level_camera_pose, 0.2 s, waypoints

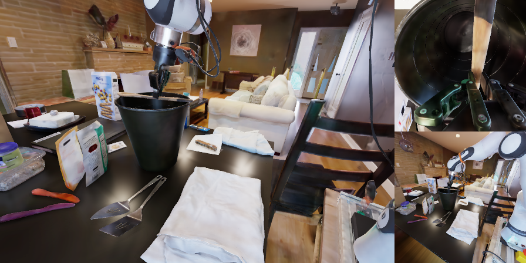R -143 139 631, -23 97 6, -25 0 -97, 17. Camera 431, 2 41 91, 100 -4 0
R464535408477597506475500403017

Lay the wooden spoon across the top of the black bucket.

R465534408476597505475499403000
